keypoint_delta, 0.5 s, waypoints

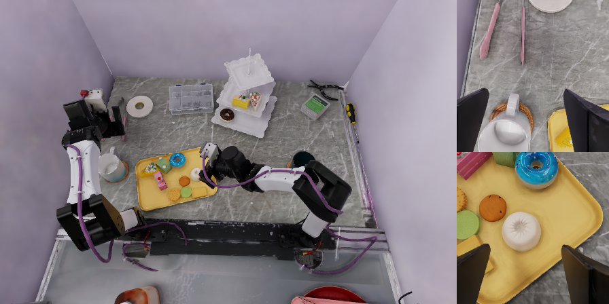R -77 899 391, -82 46 34, 39 0 92, 81. L -417 779 504, -10 64 76, 99 0 13, 82. Camera 972, 1 89 46, 100 -1 0

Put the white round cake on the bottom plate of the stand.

R491507498500501486495499497 L500500500505500501496500499
